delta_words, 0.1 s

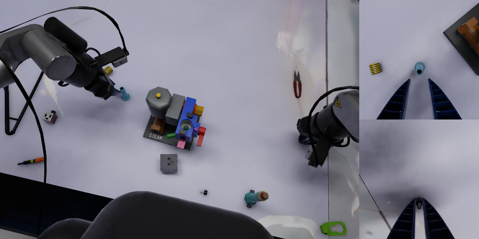R 399 756 228, -1 100 -1, -90 0 44, 12. L -208 689 380, 28 94 19, 57 0 -82, 33. Camera 776, 0 93 37, 100 0 0

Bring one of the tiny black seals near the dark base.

R left 22 up 24 away 8 tipnear 1 cw 2 tipleft 1 close 12 L right 0 tipaway 0 open 1
